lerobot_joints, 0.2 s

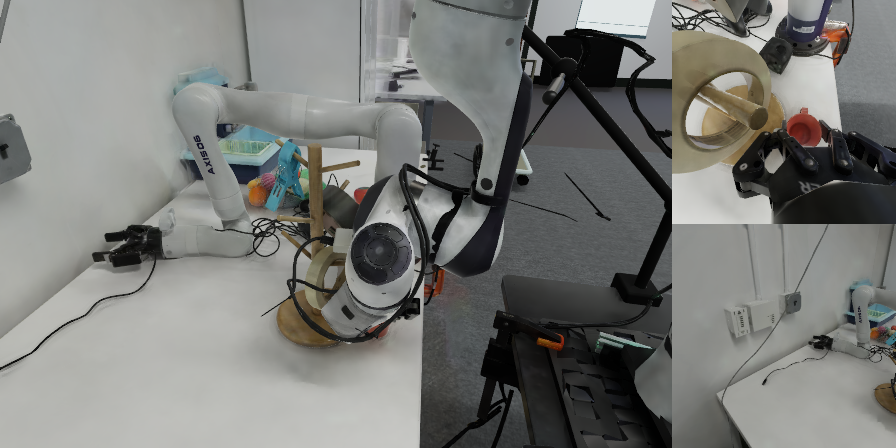R joints -4 32 -5 -136 -88 146 -19, 430 -163 35, 6 -62 -78, -100 -9 0, 57. Camera 375 457 561, 18 -86 -48, -98 -21 0
{"j1.pos": -4.2, "j2.pos": 32.4, "j3.pos": -4.7, "j4.pos": -136.2, "j5.pos": -87.6, "j6.pos": 146.4, "j7.pos": -18.8, "grip.pos": 65}

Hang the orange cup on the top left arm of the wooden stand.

{"j1.pos": -3.0, "j2.pos": 26.7, "j3.pos": -3.1, "j4.pos": -139.3, "j5.pos": -81.2, "j6.pos": 142.3, "j7.pos": -24.8, "grip.pos": 19}
